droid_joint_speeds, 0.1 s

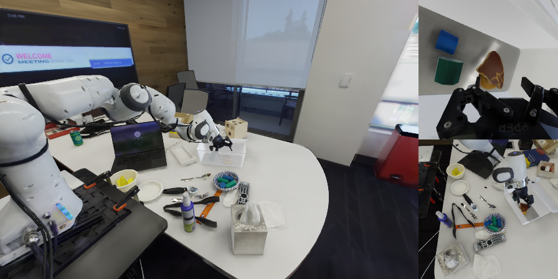R joints 5 86 -30 -56 15 158 136, 804 -215 63, 33 -36 -87, 52 -70 48, 85. Camera -55 -627 654, 75 47 -46, 52 -85 -2

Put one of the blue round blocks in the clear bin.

[0.14, -0.57, -0.02, -0.62, 0.00, 0.03, -0.17, 0.48]
